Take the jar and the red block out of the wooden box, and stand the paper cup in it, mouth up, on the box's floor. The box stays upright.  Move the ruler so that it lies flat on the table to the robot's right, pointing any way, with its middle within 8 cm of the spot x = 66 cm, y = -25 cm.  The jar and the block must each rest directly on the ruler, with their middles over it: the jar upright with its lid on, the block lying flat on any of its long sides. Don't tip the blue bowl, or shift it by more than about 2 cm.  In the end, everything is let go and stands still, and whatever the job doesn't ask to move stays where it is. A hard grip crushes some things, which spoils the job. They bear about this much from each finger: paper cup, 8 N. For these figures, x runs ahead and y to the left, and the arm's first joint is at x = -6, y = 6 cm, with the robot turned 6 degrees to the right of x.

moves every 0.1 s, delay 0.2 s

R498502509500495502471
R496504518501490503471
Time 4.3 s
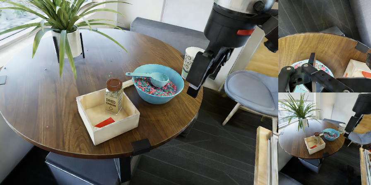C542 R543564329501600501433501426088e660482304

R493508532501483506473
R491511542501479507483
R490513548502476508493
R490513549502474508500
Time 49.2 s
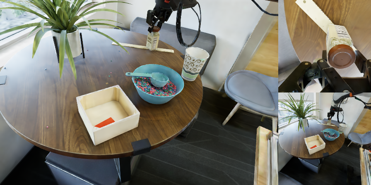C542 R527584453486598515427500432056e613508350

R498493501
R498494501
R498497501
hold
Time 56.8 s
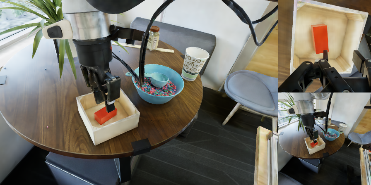C542 R489587332517596480564474427048e595514327

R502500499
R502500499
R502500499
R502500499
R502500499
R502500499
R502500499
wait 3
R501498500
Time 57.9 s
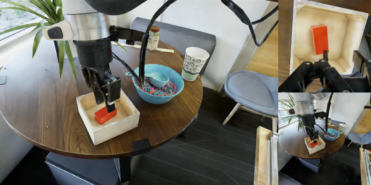C542 R489588332517596480563474427048e595514327

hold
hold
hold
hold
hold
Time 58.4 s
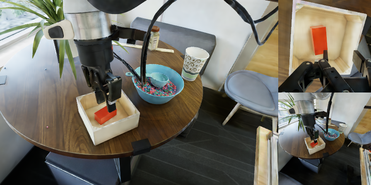C542 R490587332517596480563474427048e596513327

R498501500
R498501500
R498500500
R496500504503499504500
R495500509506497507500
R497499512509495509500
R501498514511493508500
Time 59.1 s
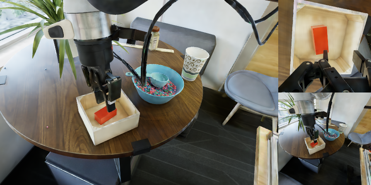C542 R489587332515597481564475427048e596513327

R503498513511493508500
R504498510509494505500
R504499510509494505500
R503499511510493506500
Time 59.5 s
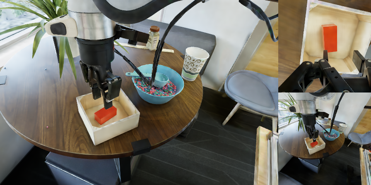C542 R487587335507599488567487427048e600508326

R501500512510493506500
R502500508508494504500
R503499505505496502500
R502499503504496501500
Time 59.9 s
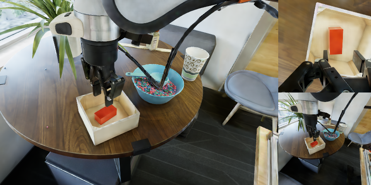C542 R487587338502600495570496429048e604504325

R501499503503497501500
R500499503503497500500
R500500503503497500500
R499499502502497500500
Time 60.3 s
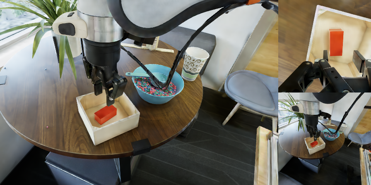C542 R487587338500600497571498430048e605503324

R499500501
hold
hold
hold
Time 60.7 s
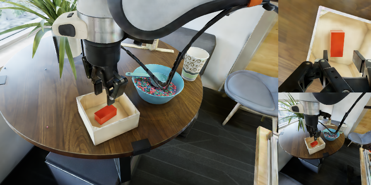C542 R487587339500600499573499432048e605503324

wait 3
R498505500
R496511500
R496519500
R497527500
R497529500
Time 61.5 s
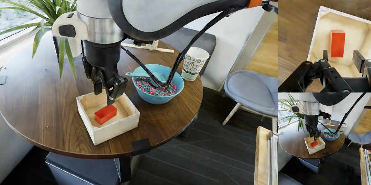C542 R487587339500600499573499432048e605503324

R497529500
R496525500
R496522500
R497519500
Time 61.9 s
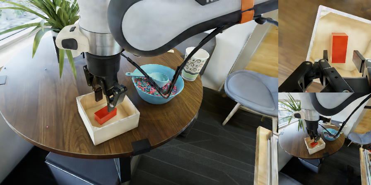C542 R488594339500600499573499432048e604503324

R499517500
R499512500
R499508500
R498505500500501500460
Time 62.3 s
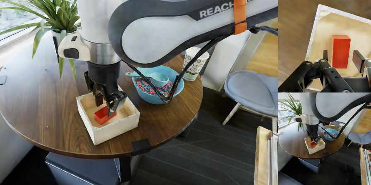C542 R488599339500600499573499432048e604504324

R497504500500501500460
R497504500500501500460
R497504500500501500465
R498504500500501500471
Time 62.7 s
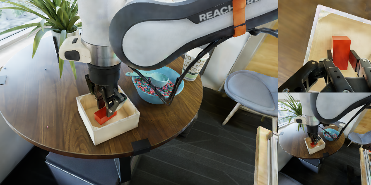C542 R488599339500600500574500432032e604504324

R498504500500501500471
R498504500500501500471
R498504500
R498504500
R498504500
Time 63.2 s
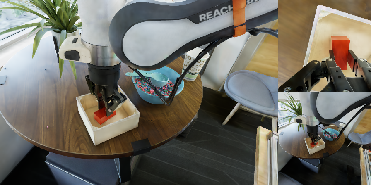C542 R488599339500600500573500432029e604504324

R498504500
R497496500
R497488501
R497470502500502500490
R498452502500505500490
R511437511499510499490
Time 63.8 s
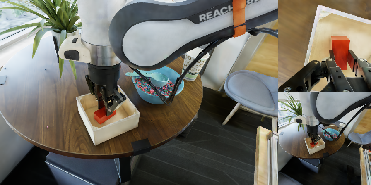C542 R487599339500600500573500431029e604504324

R526428519499514498490
R538437526499514498490
R545450529498513498490
R548464528497511498490
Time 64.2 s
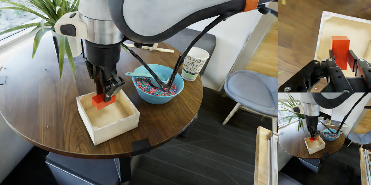C542 R487586343498600501566502425029e606502324

R542478516496508498490
R543484514496507498490
R545487514496507498490
R548487518496507499490
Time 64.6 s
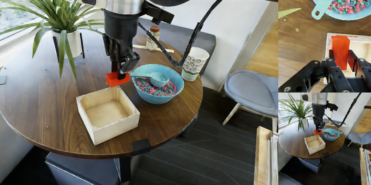C542 R496577354499600503558503418029e613497325

R541487513496506500490
R541487515496506501490
R541489516496506501490
R543490520496507501490
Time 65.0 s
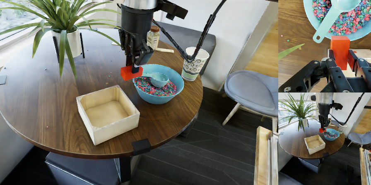C542 R506576362501600503552502415029e619493326

R536491514496505502490
R535492517496505502490
R534493519497505502490
R537494523497506502490
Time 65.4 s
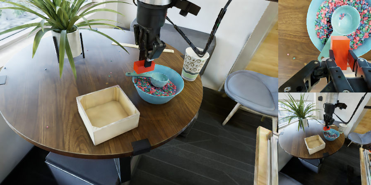C542 R515575370502600502545501411029e624491326

R530493517497504503490
R529494519496504503490
R529495521496505503490
R530496527496506503490
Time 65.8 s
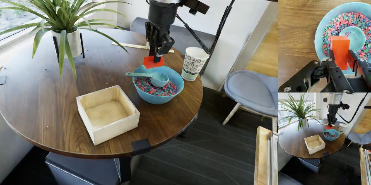C542 R523576379502600503539502408029e628489326

R525495520496504503490
R523496522497504503490
R521497523497505503490
R522498528497506503490
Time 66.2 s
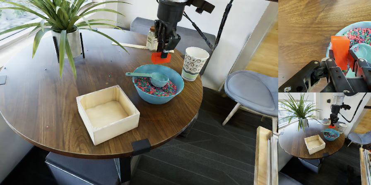C542 R530577389502600502532501405029e630489328

R518498522497504503490
R516500525496504503490
R513502528496504503490
R512505534496505503490
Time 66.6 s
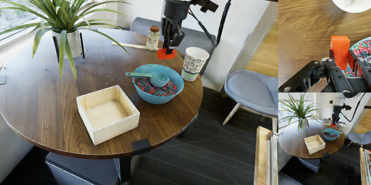C542 R536578399502600503526502403029e631489330

R507503528497504503490
R504503531497504503490
R501503533497504503490
R500504539497505503490
